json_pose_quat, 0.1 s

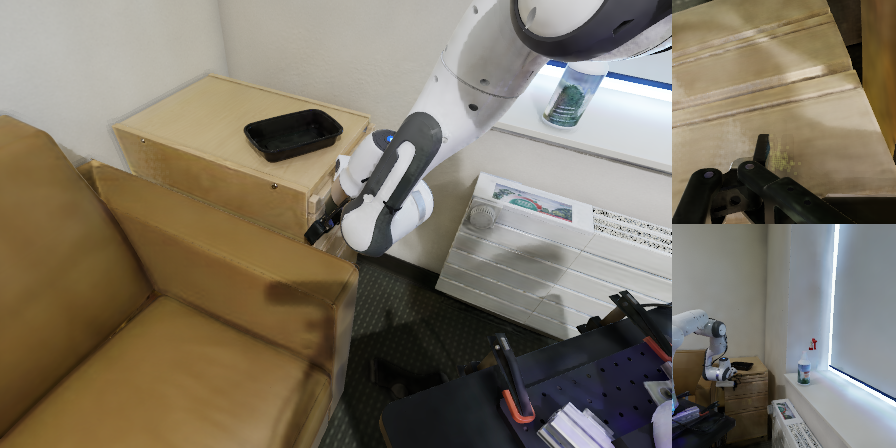R 637 227 -138, 35 21 -91, -51 86 1, 89. Camera 59 421 483, 67 -26 -70, -32 -95 5
{"arm": {"position": [0.637, 0.227, -0.138], "rotation": [0.201, -0.260, 0.943, 0.059], "gripper": 0.089}}

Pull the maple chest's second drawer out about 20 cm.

{"arm": {"position": [0.649, 0.208, -0.131], "rotation": [0.197, -0.249, 0.946, 0.058]}}
